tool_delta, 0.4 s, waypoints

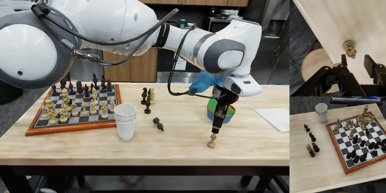R 260 393 489, -1 100 0, 47 0 88, 36. Camera 481, 1 49 87, 100 -3 0

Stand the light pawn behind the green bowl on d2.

R501500546500499500501
